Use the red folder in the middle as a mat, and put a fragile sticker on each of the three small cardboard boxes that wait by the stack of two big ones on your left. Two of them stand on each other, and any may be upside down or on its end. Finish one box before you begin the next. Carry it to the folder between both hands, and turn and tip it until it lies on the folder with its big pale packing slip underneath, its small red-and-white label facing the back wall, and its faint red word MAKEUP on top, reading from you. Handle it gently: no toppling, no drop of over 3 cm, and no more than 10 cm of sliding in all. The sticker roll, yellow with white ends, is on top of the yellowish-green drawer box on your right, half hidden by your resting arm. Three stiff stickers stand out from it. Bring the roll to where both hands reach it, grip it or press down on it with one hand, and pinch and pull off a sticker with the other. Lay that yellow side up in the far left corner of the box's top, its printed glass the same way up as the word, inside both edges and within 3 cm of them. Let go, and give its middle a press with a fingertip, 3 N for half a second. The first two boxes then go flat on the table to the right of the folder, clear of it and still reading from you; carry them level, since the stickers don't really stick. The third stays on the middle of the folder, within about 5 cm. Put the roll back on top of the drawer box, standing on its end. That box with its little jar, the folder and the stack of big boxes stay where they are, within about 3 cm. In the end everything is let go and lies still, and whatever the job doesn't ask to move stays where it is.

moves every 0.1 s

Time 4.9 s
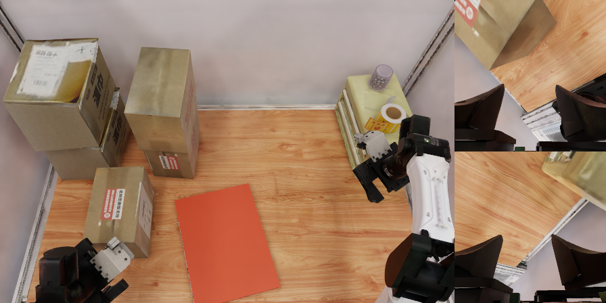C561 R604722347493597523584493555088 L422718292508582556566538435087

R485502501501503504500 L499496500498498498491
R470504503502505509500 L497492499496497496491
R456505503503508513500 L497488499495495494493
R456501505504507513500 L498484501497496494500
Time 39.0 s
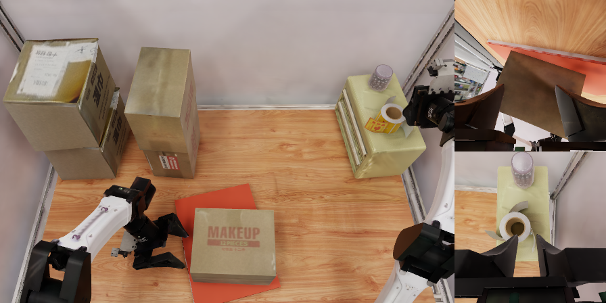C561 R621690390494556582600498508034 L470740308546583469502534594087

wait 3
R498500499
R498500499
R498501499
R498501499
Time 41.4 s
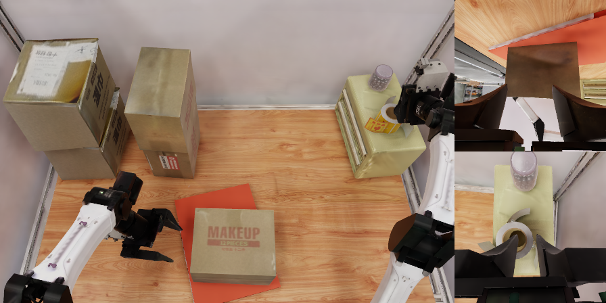C561 R620699397494559581600497509034 L465729310544589488523502597074

R505528502496501500490 L499471520530517499493
R504518501497501500490 L501471523531517499500
R504514496496502500468 L505470525532517499493
R503515495495502500474 L508469526533517498500
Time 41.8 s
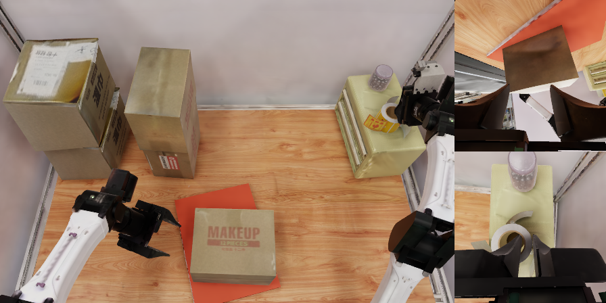C561 R620700398495557582599496510019 L465723313544590502536480591067

R502518493494501501480 L512469527533517498493
R501522492492501502483 L515468527534518497500
R501507489493501502483 L518467529535518497493
R501493486495501503483 L520466530535518497500
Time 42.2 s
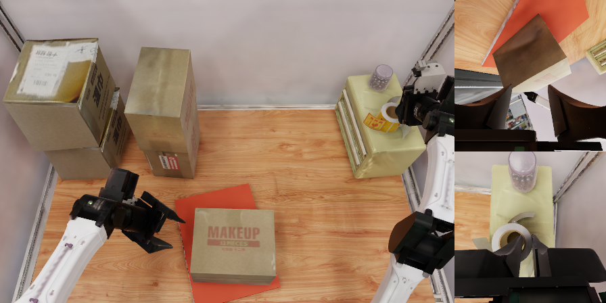C561 R620700398495558582599496510018 L468718316547587515549460578059

R498480478497499502490 L521466530535517496493
R498468475502498501490 L522466530534517496500
R496466479504497500490 L518469527530513496500
R485464478504493500490 L521469526530514496500
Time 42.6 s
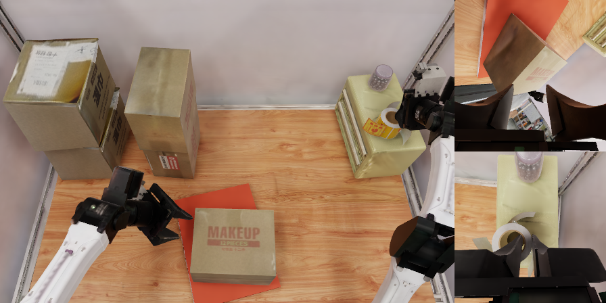C561 R618697392493560579599498511018 L473713320552581526557444560054

R477465480503490500490 L524467527532515495500
R468476482501487501490 L528466527535517495492
R463486483498485501490 L530465528536518494492
R459493485497484502490 L531465527537518494491
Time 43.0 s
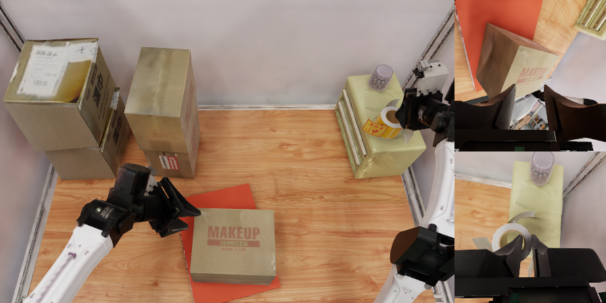C561 R612690388486559579598497519018 L479709324558574535563432538046

R455495486497483502490 L531467526537519493500
R455496485497483502490 L533470524536519493493
R457496484497484501490 L533473522536519494495
R458496485498484501490 L534476521535519494493
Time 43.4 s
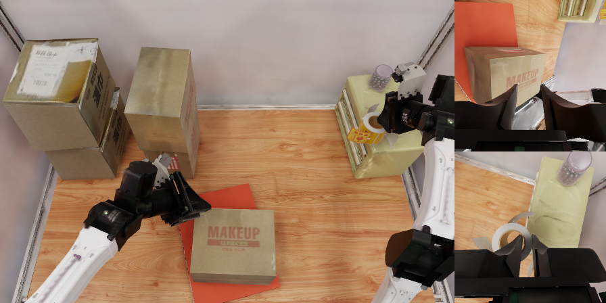C561 R600691385475563574594499533018 L487704328567561543564424509039

R459498485498484501490 L535479521535520494500
R458500485497484501490 L535482522535519494493
R459502486496484502490 L535484521535519494495
R459502485496484502490 L535484519535519494495
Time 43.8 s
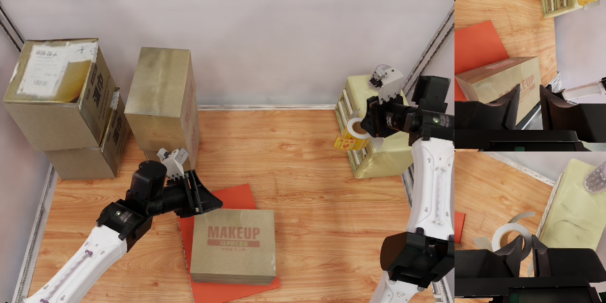C561 R588693382466566567589499546018 L495703331575549544561424481032

R458503484496484502490 L536482519536519494500
R459503484496484502490 L536481518537519494500
R458503483496484502490 L536482517537519494500
R458501482496484502490 L535483516537519493500
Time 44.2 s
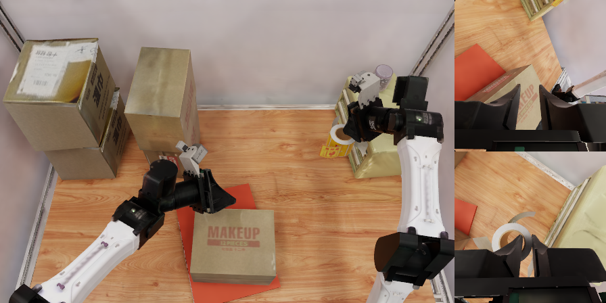C561 R577695379458568559582501558018 L503703335583537542554431453030

R458502482495484503490 L534483516537519493500
R459502481495484503490 L534483515536519493500
R459502481495484503490 L534483515537520493500
R460502482495484503490 L534480515537520492500
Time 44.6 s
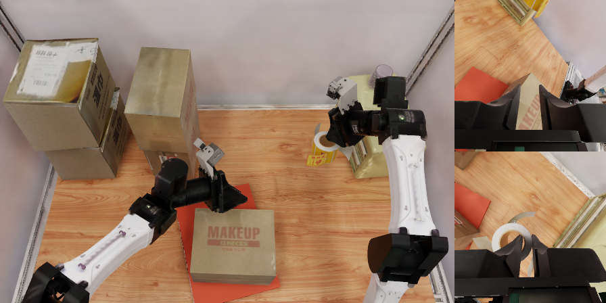C561 R565697375450571550573503568018 L511706338590527534544442431030

R460503482495485503490 L535475517538520491500
R471501487496488503490 L527470515533515491500
R473501489496489503490 L526468514532514490500
R476502490496490503490 L523470512530513491500
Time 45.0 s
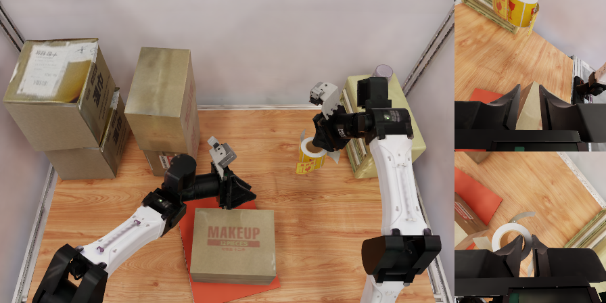C561 R557697371446572543565504576018 L517706341595518526531457416030

R476504491495491504490 L524473513528513491500
R479508493494492504490 L520477511523511493500
R481509494494493504490 L517479510521510493500
R484509497495493504490 L515479510520509493500
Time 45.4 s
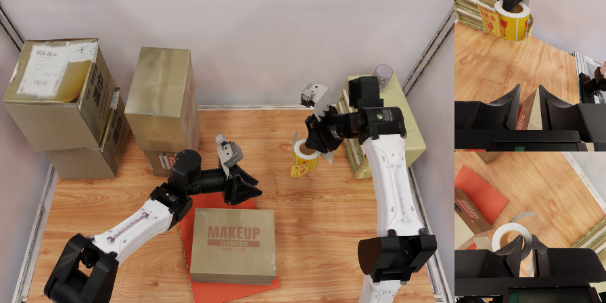C561 R552696369443572539561505579018 L521705343597513519523467408030

R485510497495494503490 L515480511519508493500
R484509497495494504490 L514483511518507494500
R484509497495494504490 L513483511517506494500
R484508498495494504490 L513483511517506494500
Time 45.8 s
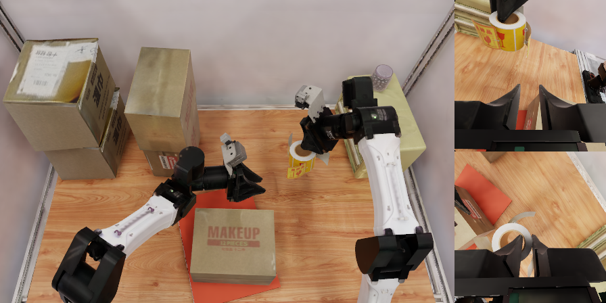C561 R549697369442573537558505581018 L523706345598511515517473405030

R485508498495494504490 L512483511516506494500
R488508498495495503490 L510483510514505494500
R491508497495496503490 L508483508513504494500
R493507497495497503490 L507482507511503495500
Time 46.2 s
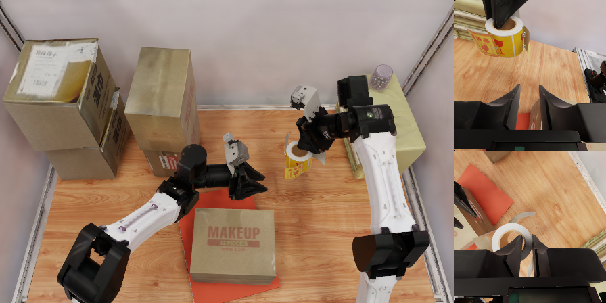C561 R547698369441573535556505583018 L525706346599509512514477404030

R494507498495498504490 L506481507511502495500
R494507498495498504490 L506482507510502495500
R494507498495498504490 L505484507510502495500
R495507498496498503490 L505486506509501496500
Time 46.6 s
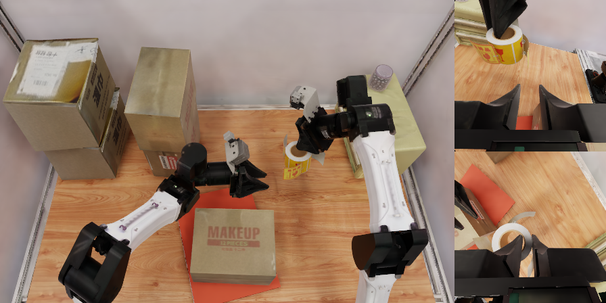C561 R546698369440573533555508583018 L526703347599507511512481403030

R497505498497499502490 L503490504506501497500
R498501498 L502494502504500498500
L501497501
hold
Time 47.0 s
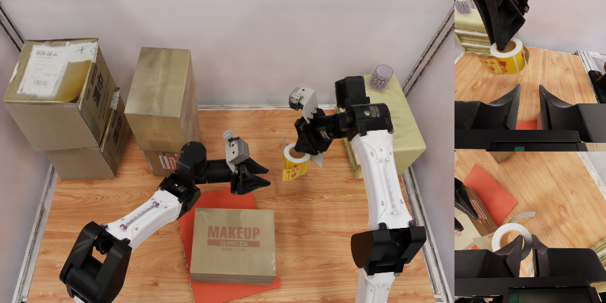C561 R545700368438573531554511583018 L526701347599503511511486402030

L500502500
L500503500
L500503500
L500503500
L500503500
L499503500
L499503500
L500503500
L500503500
L500502500
L500502499
L499502499
L500502499
L500502499
R500506508506499501490 L500502499
R499513516512499502490 L499502499
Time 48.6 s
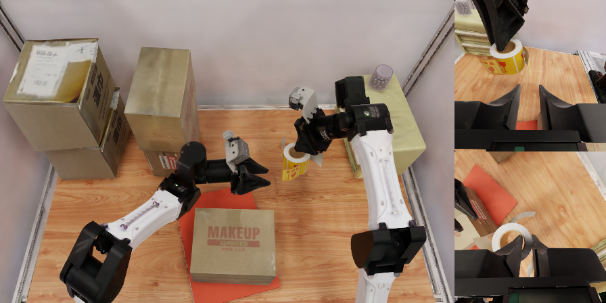C561 R545701369438572531554510584018 L526701347599503511511486402030

R499525515514499503490 L500502499
R499526513517499503490
R499523513519499504490
R499521514521499505490
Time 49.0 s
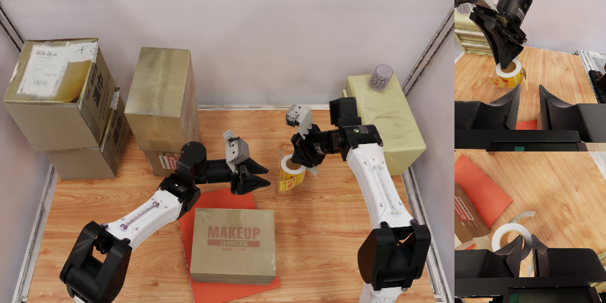C561 R545716368438570534554507584018 L526701347599504511511486402030

R499514515519498505490
R500517512517499504490
R500519509515499504490
R501524504513499504490
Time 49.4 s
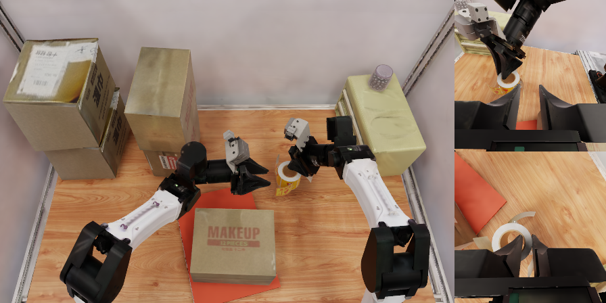C561 R545728368435566539553502585018 L526701347599504511511486402030

R501515503511499503490
R501510504509499503490
R502505504508500502490
R502507501506500502490
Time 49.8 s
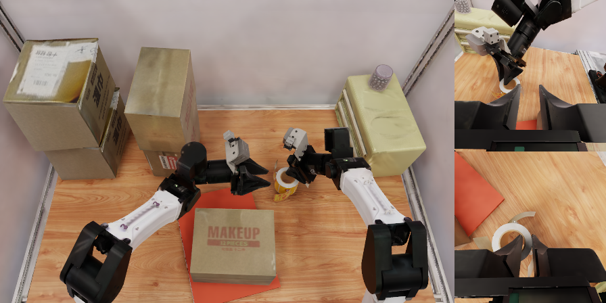C561 R544735368434564541552499585018 L526701347599504511511486402030

R503509499503500501490
R503507498
R503506499502500501490
R503509498
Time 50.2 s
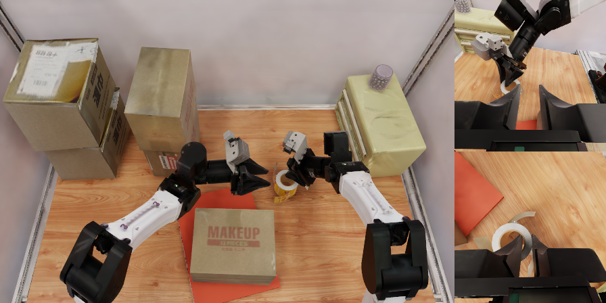C561 R544737367434563541552499585018 L526701347599504511511486402030

R503510497
R503511497500500501490
R503512497
R503511497
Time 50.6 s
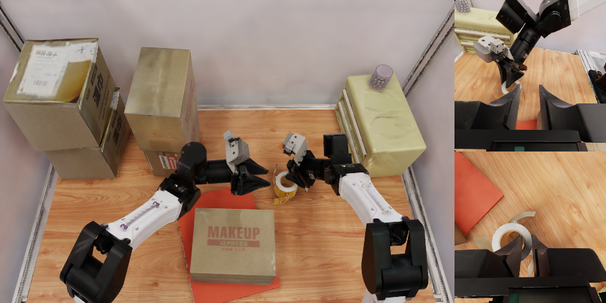C561 R544739367434563541552499585018 L526701347599504511511486402030

R503510497
R503509497
R503508498
R503507498
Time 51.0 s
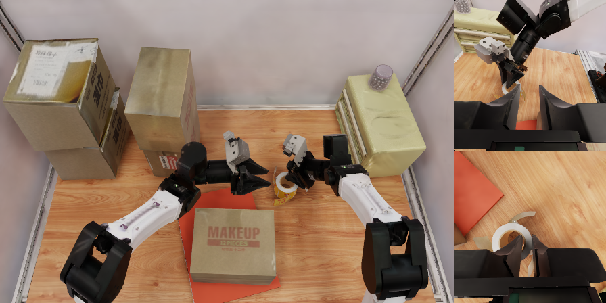C561 R544739367434563541552499585018 L526701347599504511511486402030

R503507498
R503506498
R502504500
R501502501
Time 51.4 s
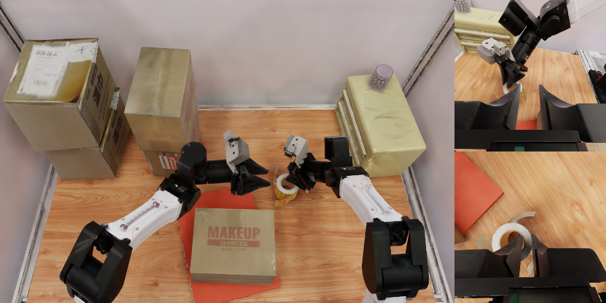C561 R545740366434563541552499585018 L526701347599504511511486402030

hold
R499502499
R500503499
R500503499
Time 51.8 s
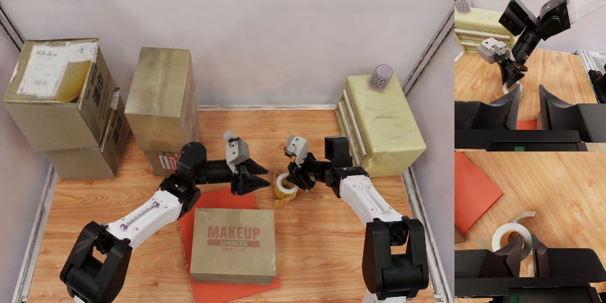C561 R545740366434562541552499585018 L526701347599504511511486402030

R500503499
hold
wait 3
R500502501
R500504502501500500490
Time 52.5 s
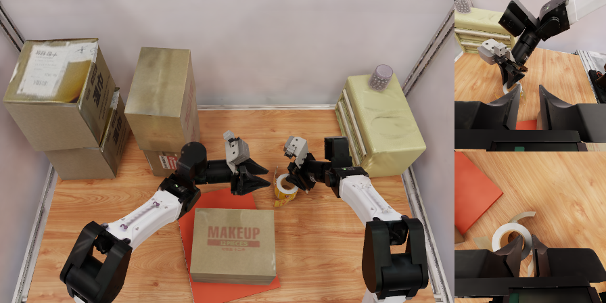C561 R545741366434563541552499585018 L526701347599504511511486402030

R500507502
R500508502
R500507501
R500505501
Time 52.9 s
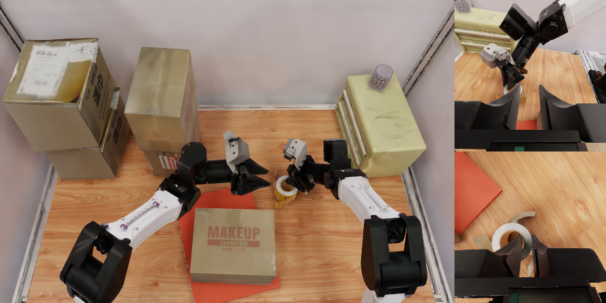C561 R545744366434563541552500585018 L526701347599504511511486402030

R500502501501500500506
hold
R500499500501500500521
R500499499501499500521
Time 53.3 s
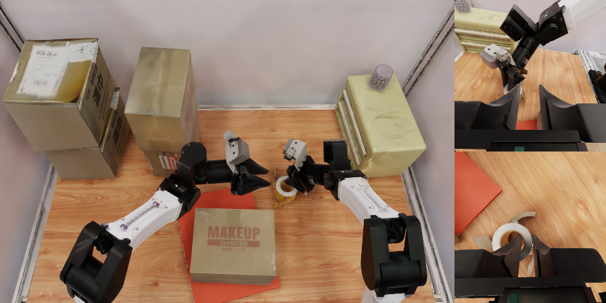C561 R545744366433562541552499586028 L526701347599504511511486402030

R499501496500495499517
R499504491498492498500
R499506491498484497500
R499507492497478497500
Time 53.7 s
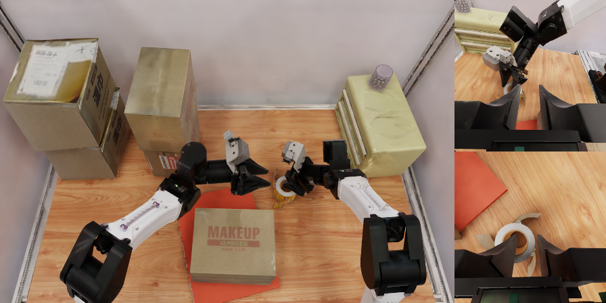C561 R544744365430562536543497590037 L526701347599504511511486402030

R501506498498480497500
R502507497498485498500
R501507494497489498500
R501508495497494498500
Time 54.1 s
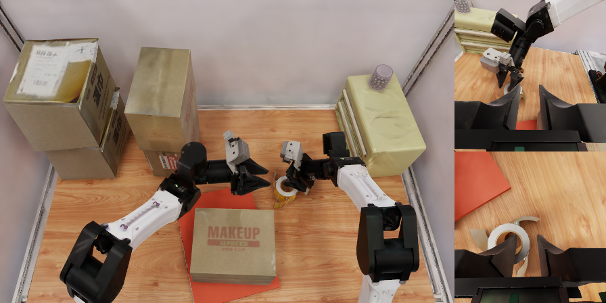C561 R544745367426562527530495595037 L526701347599504511511486402030

R503510497497498498500
R504510497496500498500
R505509497496501498500
R505509497496501498500
